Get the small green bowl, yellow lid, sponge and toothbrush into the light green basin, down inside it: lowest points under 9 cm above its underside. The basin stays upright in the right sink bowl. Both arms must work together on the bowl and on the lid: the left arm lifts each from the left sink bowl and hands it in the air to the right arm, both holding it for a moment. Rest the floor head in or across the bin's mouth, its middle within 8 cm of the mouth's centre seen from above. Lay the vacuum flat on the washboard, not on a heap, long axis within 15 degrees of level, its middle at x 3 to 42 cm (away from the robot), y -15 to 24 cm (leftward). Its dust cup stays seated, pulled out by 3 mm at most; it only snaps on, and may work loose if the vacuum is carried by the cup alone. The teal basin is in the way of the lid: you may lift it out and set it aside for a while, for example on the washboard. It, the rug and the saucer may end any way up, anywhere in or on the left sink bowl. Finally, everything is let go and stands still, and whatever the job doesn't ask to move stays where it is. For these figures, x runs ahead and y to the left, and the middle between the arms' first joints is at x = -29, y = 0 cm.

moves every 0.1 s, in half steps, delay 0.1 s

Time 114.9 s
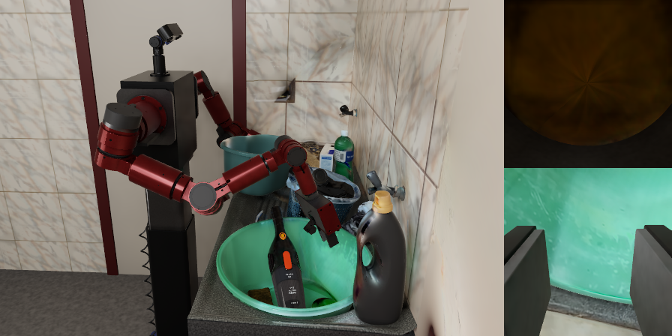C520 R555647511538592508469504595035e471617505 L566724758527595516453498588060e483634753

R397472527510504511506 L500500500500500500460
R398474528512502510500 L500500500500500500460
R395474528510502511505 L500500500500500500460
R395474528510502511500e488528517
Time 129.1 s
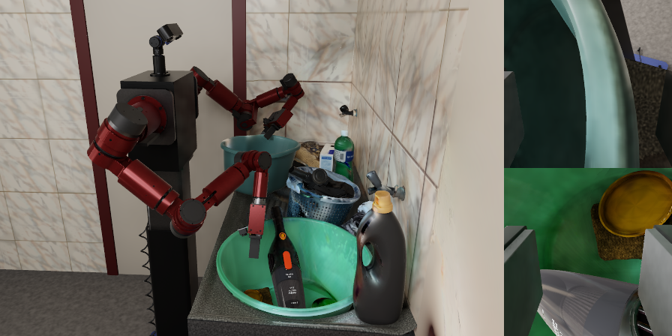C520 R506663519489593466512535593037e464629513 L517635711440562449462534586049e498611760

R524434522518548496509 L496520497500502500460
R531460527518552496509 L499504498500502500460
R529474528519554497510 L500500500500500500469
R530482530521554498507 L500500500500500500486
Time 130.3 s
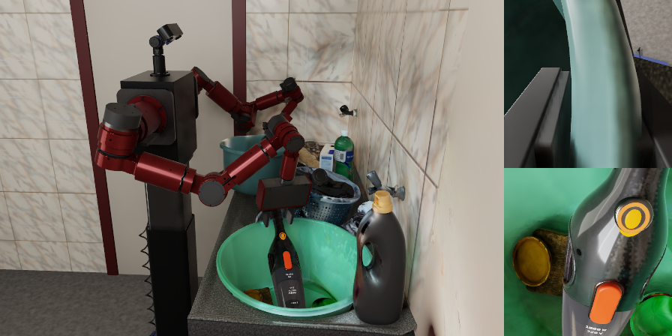C520 R525650537492596528597502523067e476618521 L517638711440562449462534586013e497613759

R515510521511532499500
R510506515507520501500
R505502506503510501500
R501502502
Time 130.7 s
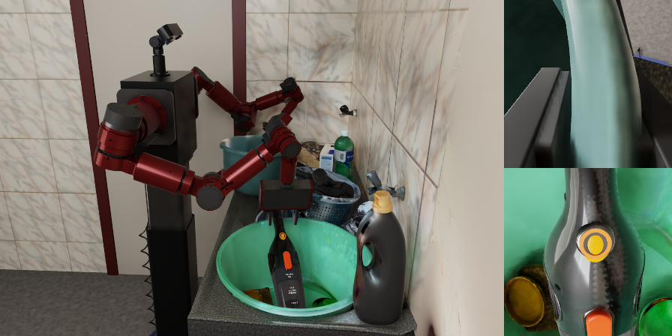C520 R528651540498594534600500506067e474621523 L517638711440562449462534586013e497613759

hold
hold
hold
L500484500
L500468500
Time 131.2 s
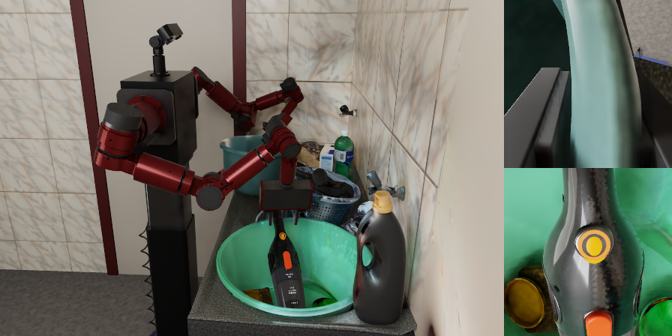C520 R528651540498594534600500506067e474621523 L516637711440562450462533586013e497612760

L507468505503490496490
L511474513506480495490
L515478521511468490490
L520478526514458488490
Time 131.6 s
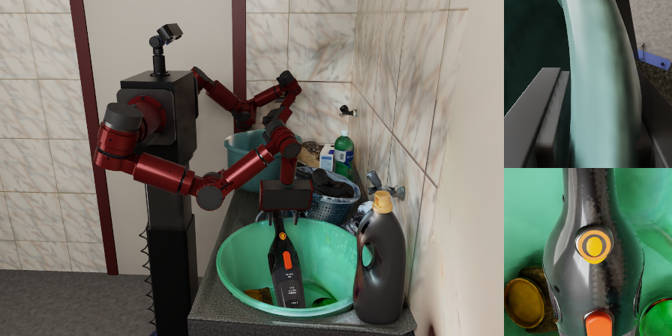C520 R528651540498594534600500506067e474621523 L519630713451567444450531581013e495611764

L514468529518456491490
L507456528521456492490
L501442524521456494490
L497432521523456497490
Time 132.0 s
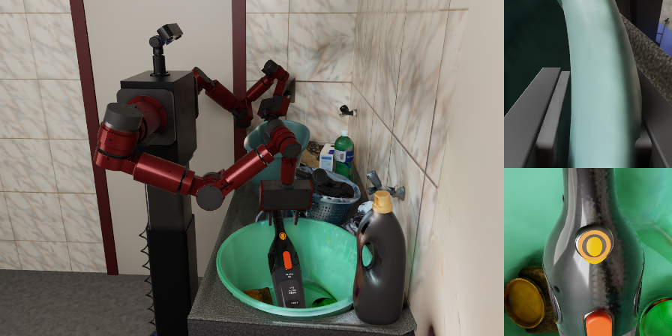C520 R528651540498594534600500506067e474621523 L521621718474578443426522563013e491607774

L494424519524458499490
L491420518522458500490
L495424516521456501490
L498430514521456501490
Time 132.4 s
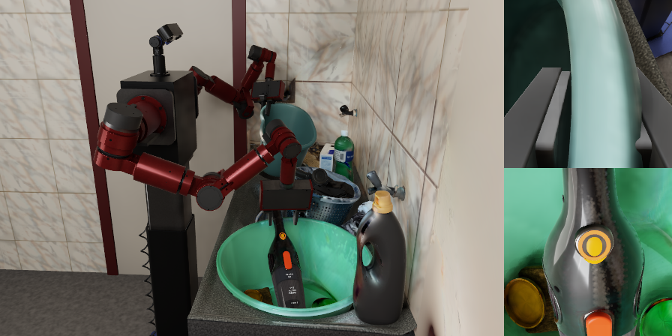C520 R528651540498594534600500506067e474621523 L519605722491587451408512538013e492595779

L504442512515454504490
L507452510512454505490
L513464507510454506490
L516472505507452505490
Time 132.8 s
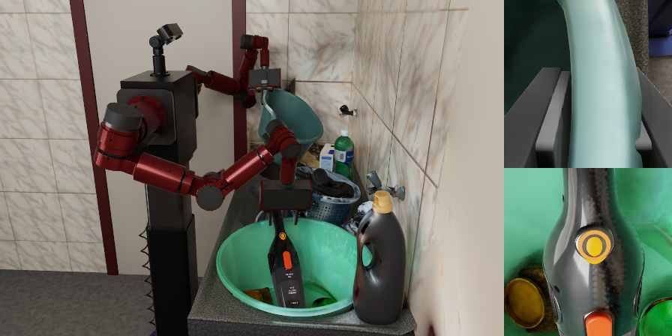C520 R528651540498594534600500506067e474621523 L520594724503591460400505503013e493584781

L520482504504452507490
L523488502500452509490
L526494503500452509490
L528500502499452507490e510502488
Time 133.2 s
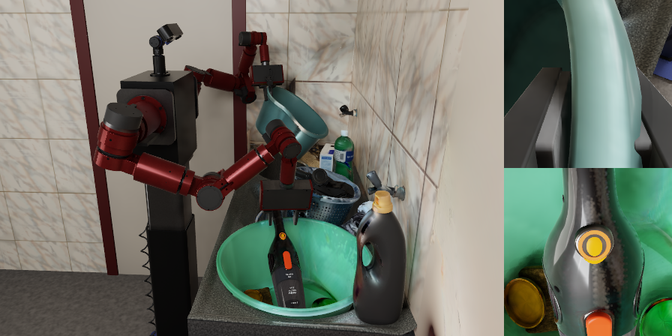C520 R528651540498594534600500506067e474621523 L526591725512593464406498465013e493579782

L529506499496452509490e511512486
L531510496494454510490
L531512496496452509490
L529516495497452508490
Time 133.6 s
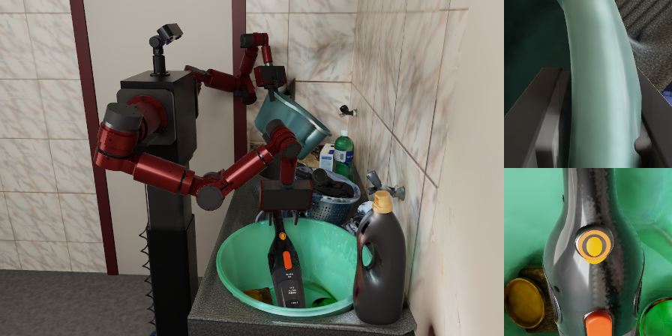C520 R528651540498594534600500506067e474621523 L533593724519592467427491433013e495580780

L527522491497454508490
L527524487498454510490e518520473
L523534479501452511490e524526463
L520542468500452509490
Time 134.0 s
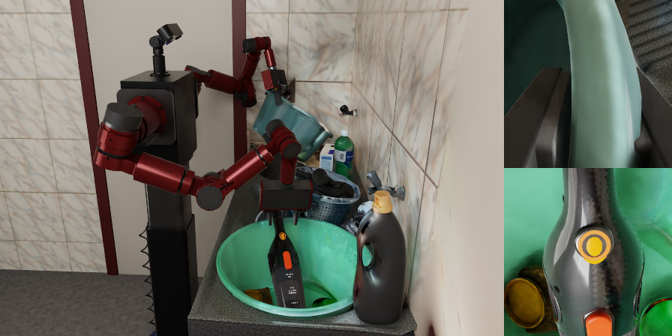C520 R528651540498594534600500506067e474621523 L539599722524594474458486410013e497583775

L510558457505460511490
L502572445508466512490
L494576438510474511490
L489576438512480510490e525546429
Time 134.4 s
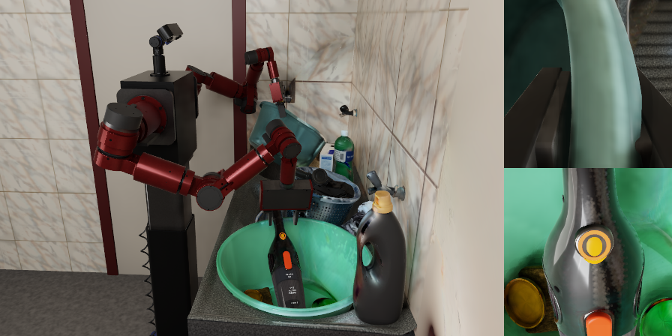C520 R528651540498594534600500506067e474621523 L540613712523596486487489401013e502589766

L492556453508486507490e519540439
L493538463505492506490
L496518484
L498504496
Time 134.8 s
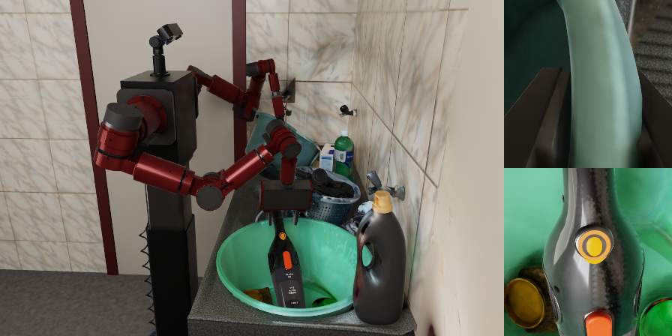C520 R528651540498594534600500506067e474621523 L539622704519598493495494400013e505595757

hold
hold
L503504501
L504510504
L505514506
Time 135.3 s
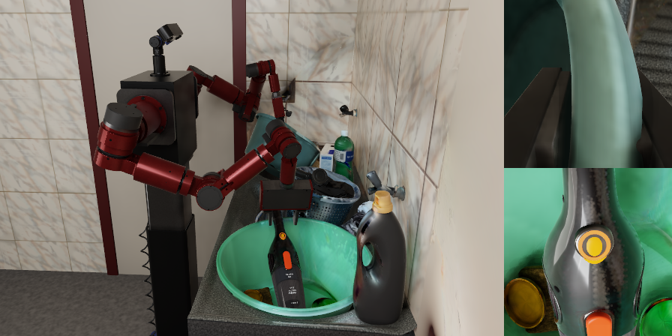C520 R528651540498594534600500506067e474621523 L539623705519598493495494400013e505595757

L508514507
L508514507
L508516507500502500490
L508516507
